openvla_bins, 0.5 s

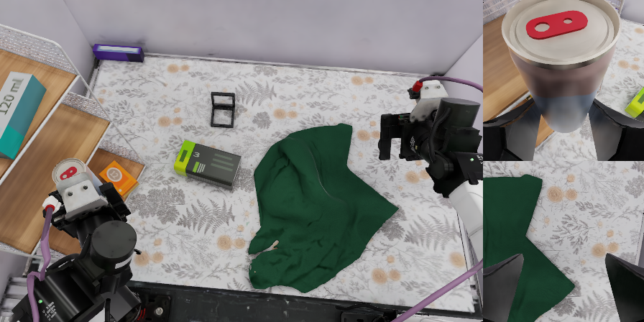R 373 -47 733, 5 -39 92, 99 -10 -10, 92. L -284 60 592, -48 -73 48, 87 -40 27, 53. Camera 854, 2 -39 -92

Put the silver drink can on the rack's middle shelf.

128 128 128 128 128 128 254 124 127 125 129 127 127 32
